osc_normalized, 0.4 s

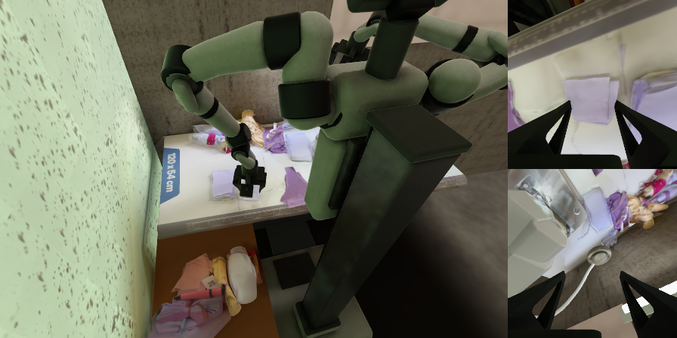R 355 -169 352, 28 3 -96, 63 75 21, 89. L 201 206 12, -1 0 -100, 35 94 0, 70. Camera -414 352 741, 69 -18 -70, -25 -97 0

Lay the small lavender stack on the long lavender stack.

[0.000, 0.000, 0.000, 0.000, 0.000, 0.000, -0.97, 0.060, 0.071, 0.222, -0.004, -0.011, 0.011, -0.48]
